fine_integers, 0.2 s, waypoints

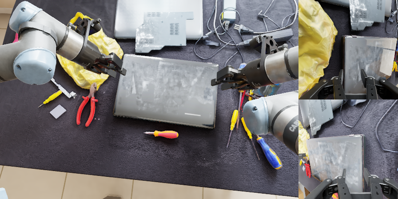R 526 -134 62, 3 57 -82, -4 -82 -58, 46. L 542 199 60, -3 -57 -82, -4 -82 58, 46. Camera 257 38 702, 30 7 -95, 10 -99 -4
52613,-13367,6164,-25271,688,-241,4610,54235,19938,5973,25278,-630,-251,4611

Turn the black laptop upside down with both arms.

52417,-13463,4983,-25196,592,-161,4569,53928,19696,5108,25278,-630,-249,4555
